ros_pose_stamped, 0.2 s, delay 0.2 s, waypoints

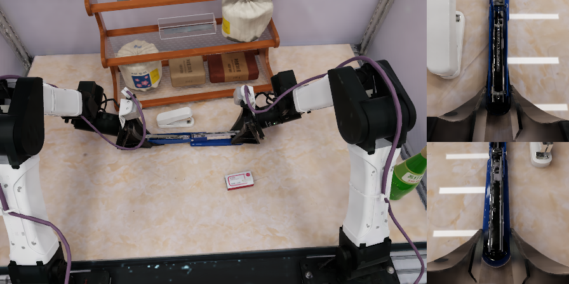R 375 -92 26, 0 92 -38, 100 -1 -3, 33. L 377 142 22, 0 -92 -40, -100 0 1, 27. Camera -128 -8 745, 56 -3 -83, -6 -100 0
right_pose: {position: {x: 0.3750, y: -0.0924, z: 0.0258}, orientation: {x: -0.599, y: -0.578, z: -0.385, w: 0.399}}
right_gripper: {position: 0.0326}
left_pose: {position: {x: 0.3766, y: 0.1419, z: 0.0221}, orientation: {x: 0.594, y: -0.587, z: 0.386, w: 0.391}}
left_gripper: {position: 0.0273}

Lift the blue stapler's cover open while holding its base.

right_pose: {position: {x: 0.3748, y: -0.0924, z: 0.0258}, orientation: {x: -0.597, y: -0.580, z: -0.385, w: 0.398}}
right_gripper: {position: 0.0538}
left_pose: {position: {x: 0.3750, y: 0.1407, z: 0.0255}, orientation: {x: 0.593, y: -0.586, z: 0.388, w: 0.393}}
left_gripper: {position: 0.0452}
